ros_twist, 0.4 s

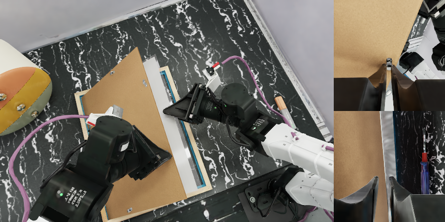R 316 -73 143, 66 68 -33, -9 -36 -93, 16. L 200 -9 218, 21 -60 -77, 24 -74 63, 7. Camera 142 2 757, 27 -10 -96, -35 -94 0

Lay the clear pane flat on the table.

right_twist: {linear: {x: 0.001, y: 0.016, z: 0.031}, angular: {x: 0.02, y: -0.07, z: 0.03}}
right_gripper: {position: 0.015}
left_twist: {linear: {x: 0.000, y: 0.000, z: 0.000}, angular: {x: 0.00, y: 0.00, z: 0.00}}
left_gripper: {position: 0.000}
